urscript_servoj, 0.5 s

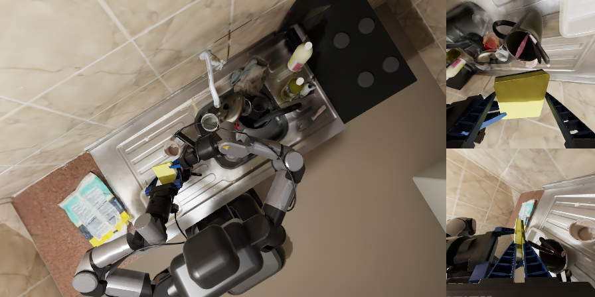R joints -59 -70 34 -105 53 -52 104, 398 -20 317, 11 91 -40, 45 -41 -79, 11. L joints -97 67 -57 -135 -104 -73 1, 373 21 289, 52 -37 -77, 26 93 -27, 100. Camera 312 -216 1423, 3 -2 -100, -51 -86 0
servoj([-1.0281, -1.2169, 0.5932, -1.8244, 0.9229, -0.9133, 1.8084]) # right
rq_move(226) # right
servoj([-1.6969, 1.1768, -1.0011, -2.3645, -1.8136, -1.2704, 0.0210]) # left
rq_move(3) # left

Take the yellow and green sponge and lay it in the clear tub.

servoj([-1.0279, -1.2166, 0.5924, -1.8246, 0.9240, -0.9134, 1.8088]) # right
rq_move(150) # right
servoj([-1.7030, 1.1765, -1.0137, -2.3613, -1.8162, -1.2642, 0.0208]) # left
rq_move(74) # left
